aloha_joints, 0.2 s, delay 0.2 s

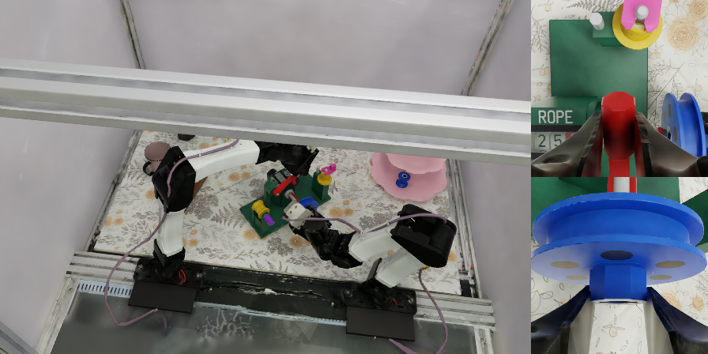R joints 69 73 13 33 39 -19, 205 -86 78, 84 43 -34, 55 -62 57, 32. L joints -50 102 89 -32 0 -2, 301 -58 192, 47 -53 -71, -75 -66 0, 18. Camera -585 -59 1262, 62 8 -78, 13 -99 0
[-0.880, 1.777, 1.552, -0.566, 0.000, -0.042, 0.21, 1.213, 1.267, 0.218, 0.583, 0.689, -0.335, 0.37]

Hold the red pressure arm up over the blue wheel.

[-0.878, 1.777, 1.552, -0.566, 0.004, -0.041, 0.00, 1.213, 1.273, 0.224, 0.572, 0.708, -0.320, 0.01]
